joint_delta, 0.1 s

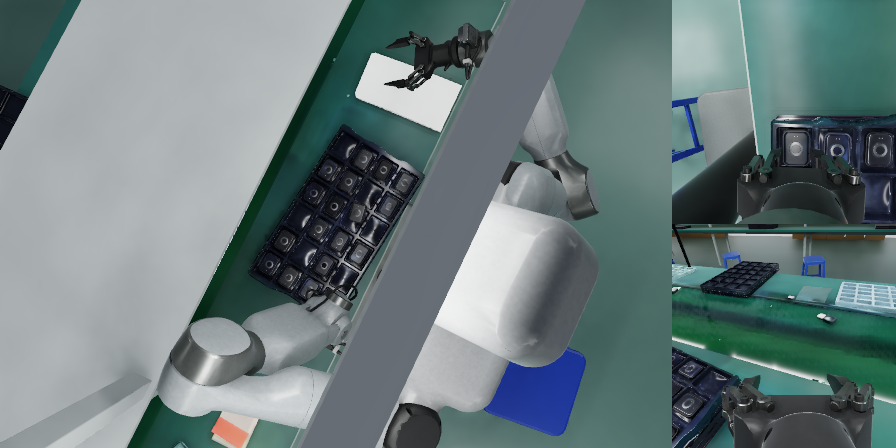R joints 83 -73 -87 115 5 -30 -78, 299 -452 202, 75 32 -58, 37 -93 -3, 89. L joints 125 85 -49 -137 87 -20 21, 182 124 104, 0 0 -100, 99 -11 0, 39. Camera 208 25 1480, 3 -6 -100, -90 -43 0

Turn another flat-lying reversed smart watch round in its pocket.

L511498492505497495505489
